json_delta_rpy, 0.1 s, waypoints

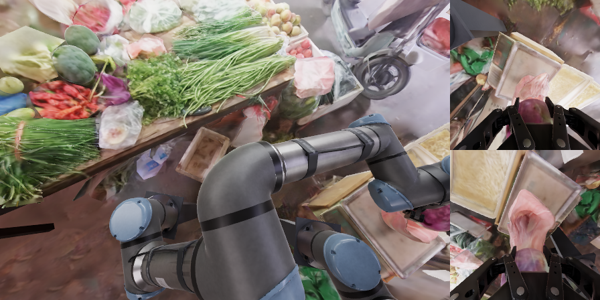R 148 -631 113, 13 35 -93, -94 35 1, 59. L 180 -543 113, -15 -39 -91, 94 -35 -1, 58. Camera 89 5 766, 27 11 -96, 16 -98 -6

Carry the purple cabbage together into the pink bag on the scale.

{"right": {"position": {"x": -14.3, "y": -14.9, "z": -21.0}, "rotation": {"roll": -0.1, "pitch": 0.0, "yaw": 0.4}, "grip": 0.66}, "left": {"position": {"x": -18.4, "y": -20.6, "z": -16.0}, "rotation": {"roll": -0.8, "pitch": -0.4, "yaw": 0.7}}}
